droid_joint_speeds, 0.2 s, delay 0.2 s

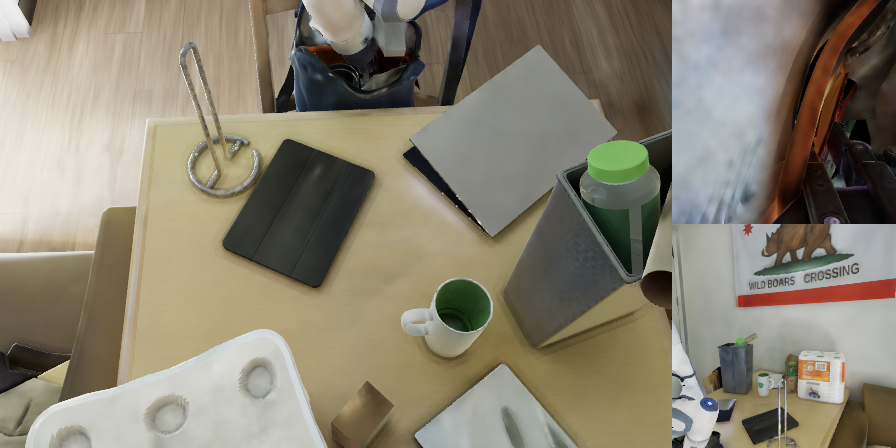R joints 9 36 -3 -136 54 152 36, 388 82 -60, -20 35 -92, 98 15 -16, 19. Camera 1281 112 974, -45 -6 -89, -14 99 0

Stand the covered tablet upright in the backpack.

[0.09, -0.32, -0.14, -0.15, -0.19, -0.15, 0.20, 0.78]
